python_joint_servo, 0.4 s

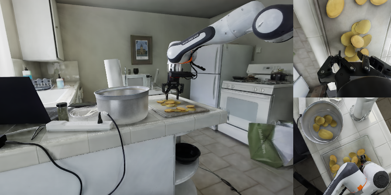R joints -9 42 0 -71 3 114 24, 747 -104 30, 3 6 -100, 57 82 7, 69. Camera 219 692 243, 67 -71 -21, -73 -68 -3
arm.servo_j([-0.157, 0.728, 0.003, -1.233, 0.050, 1.992, 0.418])
arm.gripper.move(0.069)

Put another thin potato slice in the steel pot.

arm.servo_j([-0.168, 0.764, 0.012, -1.217, 0.070, 2.027, 0.413])
